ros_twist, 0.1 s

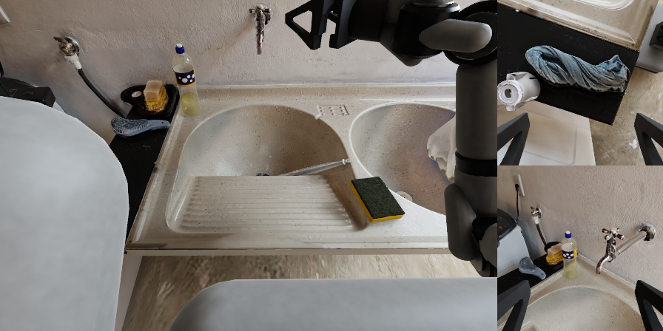R 541 -40 355, 72 69 -11, 69 -72 -1, 89. L 365 424 176, 11 -33 -94, -95 -31 -1, 89. Base. Camera 63 62 479, 69 1 -72, 0 -100 -1

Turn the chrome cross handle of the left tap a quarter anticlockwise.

right_twist: {linear: {x: 0.000, y: 0.000, z: 0.000}, angular: {x: 0.00, y: 0.00, z: 0.00}}
right_gripper: {position: 0.089}
left_twist: {linear: {x: 0.000, y: 0.000, z: 0.000}, angular: {x: 0.00, y: 0.00, z: 0.00}}
left_gripper: {position: 0.089}
cmd_vel: {linear: {x: 0.049, y: 0.009}, angular: {z: 0.00}}
